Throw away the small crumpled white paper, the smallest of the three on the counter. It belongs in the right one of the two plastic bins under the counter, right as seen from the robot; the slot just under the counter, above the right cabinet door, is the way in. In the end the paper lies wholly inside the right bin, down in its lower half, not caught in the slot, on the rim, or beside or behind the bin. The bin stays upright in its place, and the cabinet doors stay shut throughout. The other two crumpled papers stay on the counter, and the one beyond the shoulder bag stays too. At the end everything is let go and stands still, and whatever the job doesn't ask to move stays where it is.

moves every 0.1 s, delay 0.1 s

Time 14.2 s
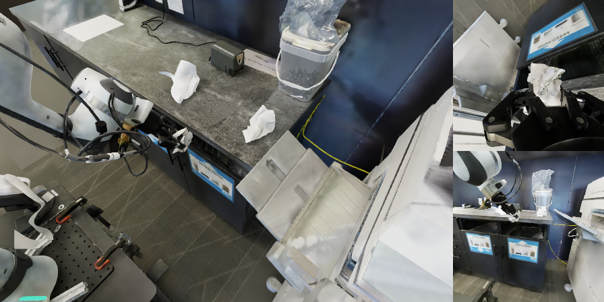C553 R461659375564577503480514597044e385524305

R475538509506489484490
R473546512508488480490
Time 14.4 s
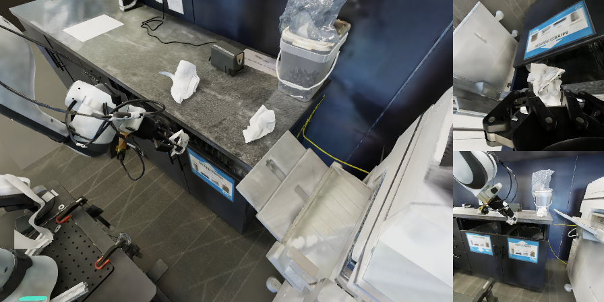C553 R458663376569572507477513596044e384526308

R471557516511486477490
R468566521512484477490
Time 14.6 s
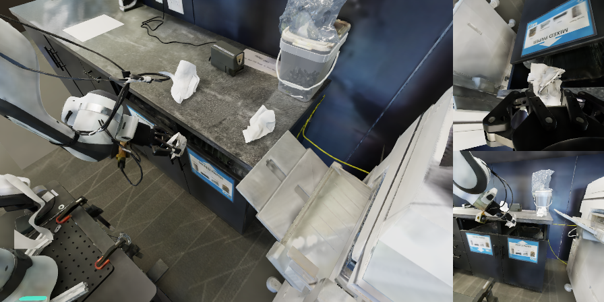C553 R456667376577562513474512596044e382529313

R476569531514483478490
R486570539515483479490
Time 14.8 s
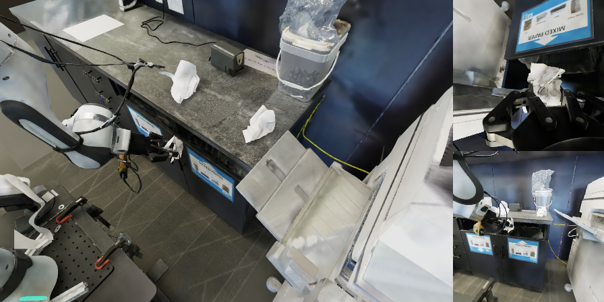C553 R452674379584549522469511594044e382535321

R511556548517484481490e604588522
R535543556519486484490e601589510
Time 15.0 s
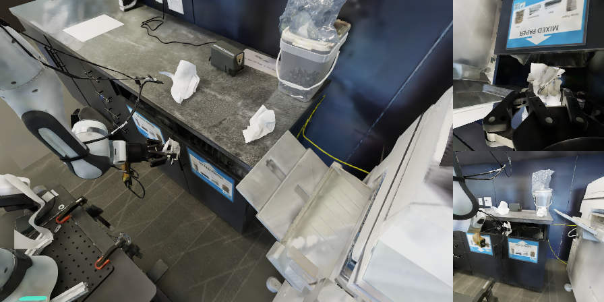C553 R449681384587536533461511591044e389544327

R552534557515492492490
R559526554509496498490
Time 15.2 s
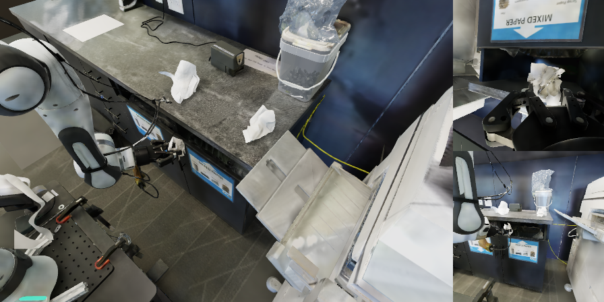C553 R458686392588521543455506589044e405557329

R556517557504498501490e541541491
R551511560501497502490e532534491
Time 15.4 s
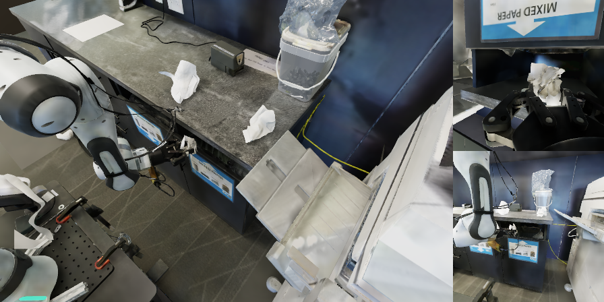C553 R469687398588517544455504589044e412563328

R546513555499497504490
R544516548498497505490
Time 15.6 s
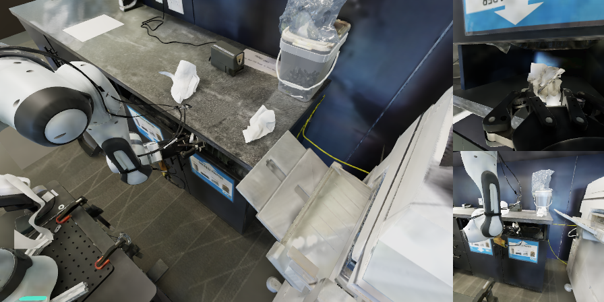C553 R475686404588516544455503589043e415566328

R536519539498497505490
R529520534498497504490
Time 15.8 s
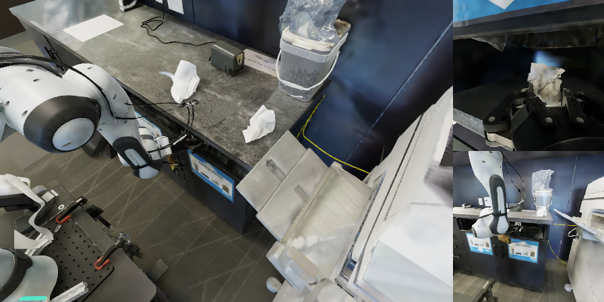C553 R483685410589516543456503590043e417569327

R520521529497496504490
R515521525497496504490
